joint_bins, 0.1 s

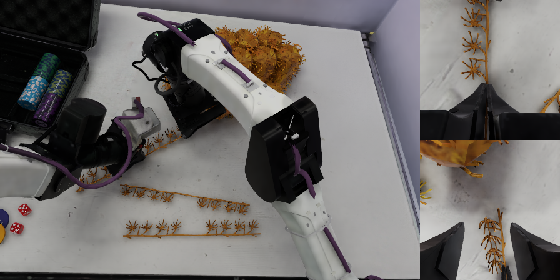R joints 33 147 136 -84 16 100, 410 -51 38, 9 -27 -96, -91 -40 3, 55. L joints -31 106 44 24 23 16, 337 41 23, 42 -71 -56, -85 -52 1, 3. Camera 3 1 717, 47 -14 -87, -5 -99 13

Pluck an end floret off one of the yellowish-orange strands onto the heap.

128 128 127 129 128 128 148 128 128 128 128 128 128 0
